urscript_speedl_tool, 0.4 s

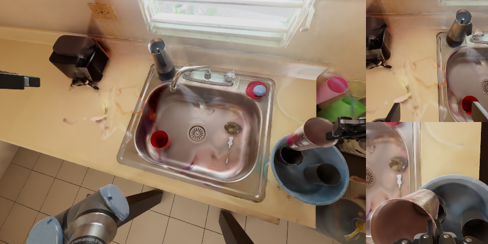R 348 453 105, -21 98 5, 94 21 -25, 6. L -393 254 209, 11 87 48, 97 1 -25, 88. Camera 823, -12 94 33, 99 12 0

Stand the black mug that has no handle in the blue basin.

speedl(in_tool([-0.009, 0.086, 0.030, 0.00, 0.00, 0.00]), a=5) # right
rq_move(254) # right
speedl(in_tool([0.000, 0.000, 0.000, 0.00, 0.00, 0.00]), a=5) # left
rq_move(0) # left
